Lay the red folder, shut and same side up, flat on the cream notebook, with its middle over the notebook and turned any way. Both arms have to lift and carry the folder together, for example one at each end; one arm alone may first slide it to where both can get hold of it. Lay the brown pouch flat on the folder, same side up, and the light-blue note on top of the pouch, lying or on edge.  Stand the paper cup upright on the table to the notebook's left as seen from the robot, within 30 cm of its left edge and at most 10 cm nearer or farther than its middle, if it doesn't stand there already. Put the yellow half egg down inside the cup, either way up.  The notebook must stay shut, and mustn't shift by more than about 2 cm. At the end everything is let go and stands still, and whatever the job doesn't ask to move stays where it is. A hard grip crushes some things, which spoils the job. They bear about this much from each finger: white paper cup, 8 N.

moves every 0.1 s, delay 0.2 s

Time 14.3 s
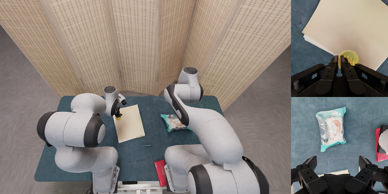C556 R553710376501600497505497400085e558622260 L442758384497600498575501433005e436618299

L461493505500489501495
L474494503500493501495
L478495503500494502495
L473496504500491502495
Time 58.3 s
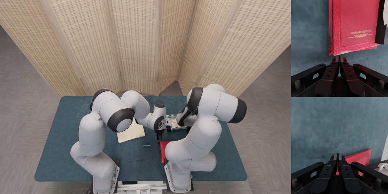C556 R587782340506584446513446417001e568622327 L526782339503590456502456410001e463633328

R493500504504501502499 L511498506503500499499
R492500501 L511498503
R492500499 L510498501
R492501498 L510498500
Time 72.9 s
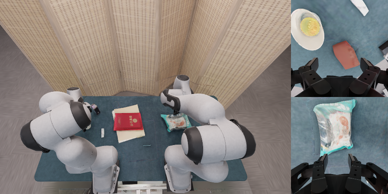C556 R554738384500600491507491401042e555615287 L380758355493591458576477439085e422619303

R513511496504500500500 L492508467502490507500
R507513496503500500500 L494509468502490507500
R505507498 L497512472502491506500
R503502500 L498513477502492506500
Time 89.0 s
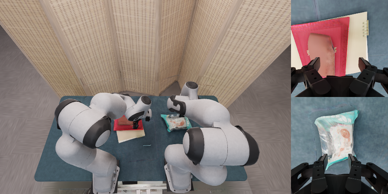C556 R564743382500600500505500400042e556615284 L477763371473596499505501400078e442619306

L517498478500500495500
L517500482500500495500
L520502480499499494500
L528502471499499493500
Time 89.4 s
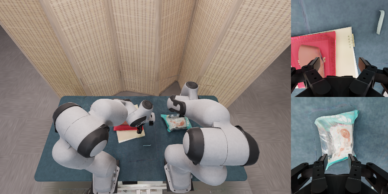C556 R564743382500600500505500400042e556615284 L485763362481598500505501400078e442618300

L518501479500500495500
L515503483500499495500
L514507482500499495500
L518508477500500495500
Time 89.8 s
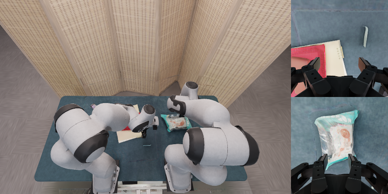C556 R564743382500600500505500400042e556615284 L494763354488599500506501400078e442618297

L515507481500499496500
L510505488499499496500
L505503494
L503505494
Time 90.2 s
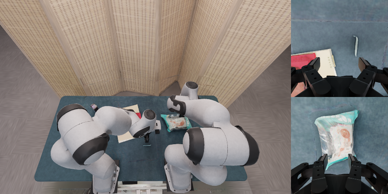C556 R564743382500600500505500400042e556615284 L500766347495600500507501400078e444618297

L503507495500500498500
L504508494
L502508494
L502506495500500499500
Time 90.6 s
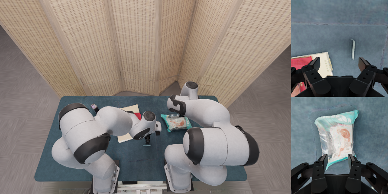C556 R564743382500600500505500400042e556615284 L502768345497600500507500400078e445619298

L503506495500500498500
L503507495
L502504497
L502501499
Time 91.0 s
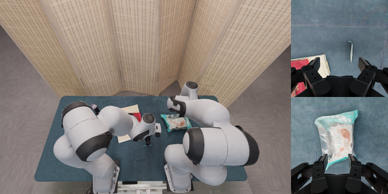C556 R564743382500600500505500400042e556615284 L503770343499600500507500400078e446619300

hold
hold
hold
L499506492500500500464
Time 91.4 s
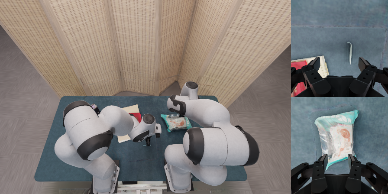C556 R564743382500600500505500400042e556615284 L503771343500600500507500400078e447619301

L499512484500501499464
L500518479500501499467
L501518483500501499476
L501513491500501500486
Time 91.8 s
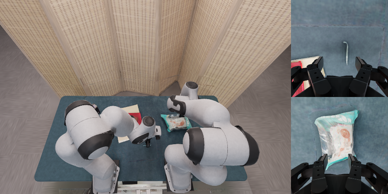C556 R564743382500600500505500400042e556615284 L503774339500600500506500400061e448620302

L501511496
L500510499
L501511499
L501508499
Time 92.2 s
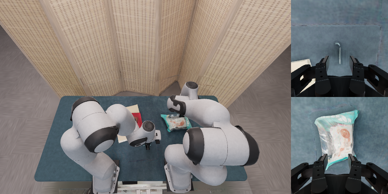C556 R564743382500600500505500400042e556615284 L503779335500600500506500400042e451621307

L501506500
L501506500
L501508500
L501509501
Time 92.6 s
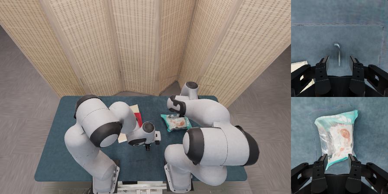C556 R564743382500600500505500400042e556615284 L503782335500600500506500400042e453623312

L501506501
L501503500
hold
hold
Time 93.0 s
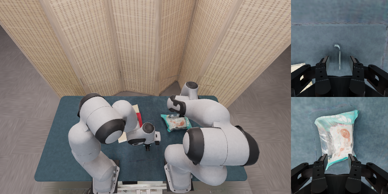C556 R564743382500600500505500400042e556615284 L503784335500600500506500400042e456624314

hold
hold
L501500500500500500460
L500500500500500500460
L500500500500500500461
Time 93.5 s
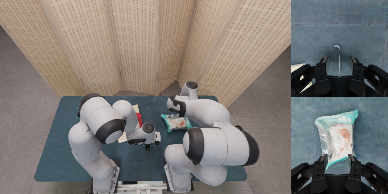C556 R564743382500600500505500400042e556615284 L503785335500600500506500400040e456625314

L500500500500500500470
L500500500500500500480
L500500500500500500489
hold
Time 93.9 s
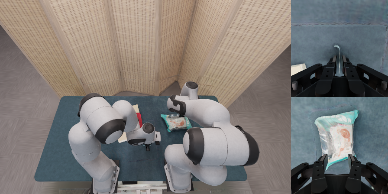C556 R564743382500600500505500400042e556615284 L503784335500600500506500400006e456625314

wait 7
L500497500
L500494500
L500486500
L498481500
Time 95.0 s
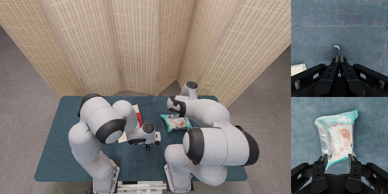C556 R564743382500600500505500400042e556615284 L504784335500600500506500400001e455624313

L498475500
L498472499
L499481499
L498493499
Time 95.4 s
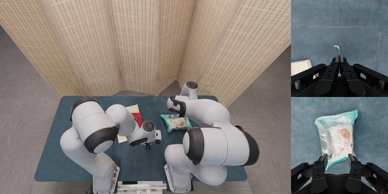C556 R564743382500600500505500400042e556615284 L504776335500600500506500400001e450621305

L498503500
L499502501
hold
hold
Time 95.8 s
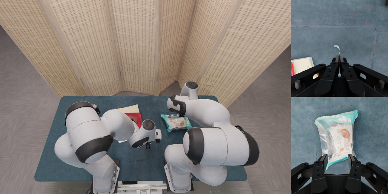C556 R564743382500600500505500400042e556615284 L503773335500600500506500400001e447619299

hold
L500495511
L500490521
L494487531
L488488531
L484489530
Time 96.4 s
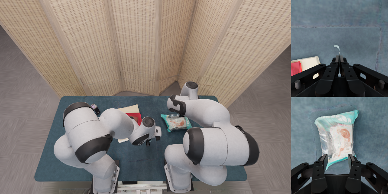C556 R564743382500600500505500400042e556615284 L503771340500600500506500400001e446619298

L481490528500501500499
L479491526
L475493525
L484496516
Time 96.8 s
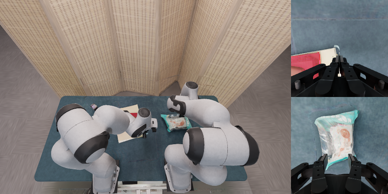C556 R564743382500600500505500400042e556615284 L496766352500600501505501400001e443618297

L483497515
L480496517
L470494525499501500499
L480496517
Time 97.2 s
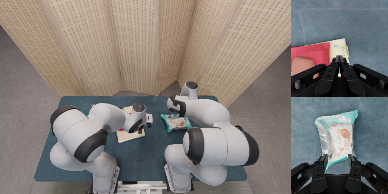C556 R564743382500600500505500400042e556615284 L488765360500600500505500400001e441618297

L485499515
L483500519
L473501528
L482501520
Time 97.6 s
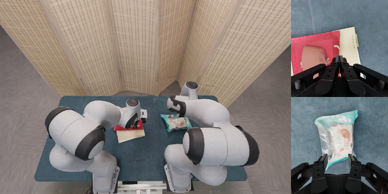C556 R564743382500600500505500400042e556615284 L479763367500600500504500400001e439618297

L489504518
L487507521
L480509528500501500499
L484507521
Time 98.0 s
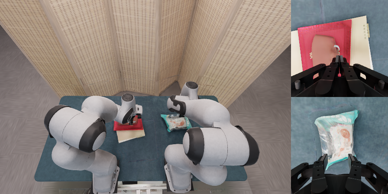C556 R564743382500600500505500400042e556615284 L471763375500600500504500400001e438618302

L494510511
L497513507
L495516507
L496513507
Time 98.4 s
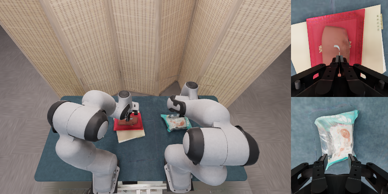C556 R564743382500600500505500400042e556615284 L466767382500600500503500400001e438620309

L499506505
L500506502
L499507501
L499509501
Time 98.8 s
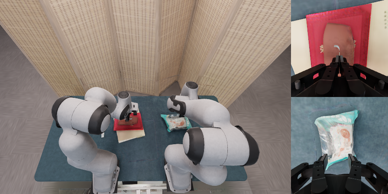C556 R564743382500600500505500400042e556615284 L464771384500600500503500400001e439621315

L500509501
L500509501
L500506501
L500503501
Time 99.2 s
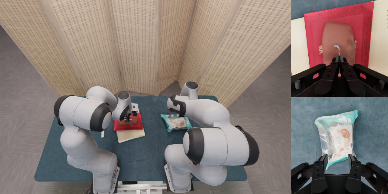C556 R564743382500600500505500400042e556615284 L464774384500600500503500400001e439622318

hold
hold
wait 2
L500501500500500500529
L500501500500500500529
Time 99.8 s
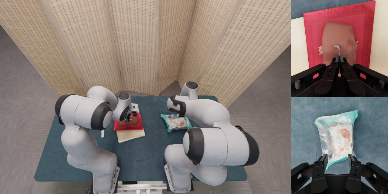C556 R564743382500600500505500400042e556615284 L464775385500600500503500400001e440622319

L500500500500500500526
L500500500500500500517
L500500500500500500509
hold
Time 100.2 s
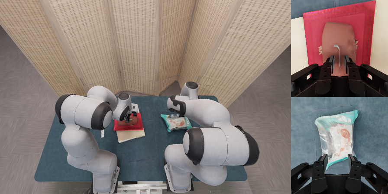C556 R564743382500600500505500400042e556615284 L464775385500600500503500400025e440623319

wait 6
L500496500
L500492500
L500482500
L500475499
L501469498
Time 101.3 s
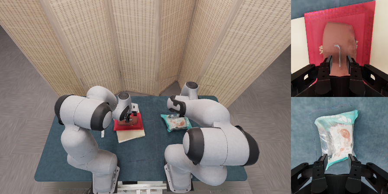C556 R564743382500600500505500400042e556615284 L464773385500600500503500400030e439622317

L500467498
R500500500500500500540 L500468499500500500540
R500500500500500500540 L500472499500500500540
R500500500500500500539 L501477499500500499540
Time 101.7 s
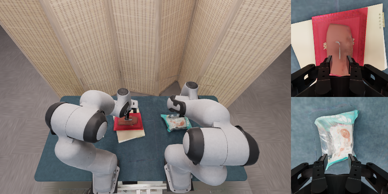C556 R564743382500600500505500400044e556615284 L464761385500600500503500400032e437619306

R500500500500500500531 L501482498499500499540
R500500500500500500522 L500485499499500500534
R500500500500500500513 L500488499499500500525
R500500500500500500505 L501490500500500500516
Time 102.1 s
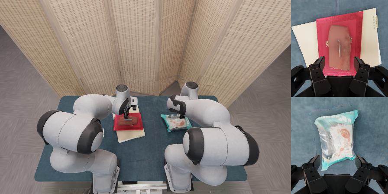C556 R564743382500600500505500400076e556615284 L464752385500600500503500400064e435618297

L500491499500500500507
L500491499
L500491499
L500491499
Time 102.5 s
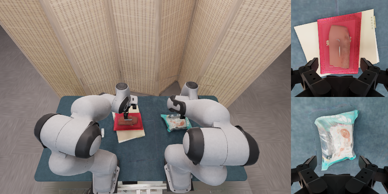C556 R564743382500600500505500400085e556615284 L464749385500600500503500400084e434617294

L500494499
L500497499
hold
hold
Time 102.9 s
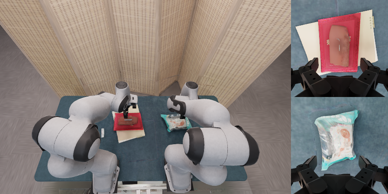C556 R564743382500600500505500400085e556615284 L464746385500600500503500400084e434617292

hold
hold
hold
hold
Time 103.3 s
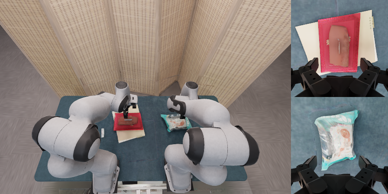C556 R564743382500600500505500400085e556615284 L464746385500600500503500400084e434617292

hold
hold
hold
hold
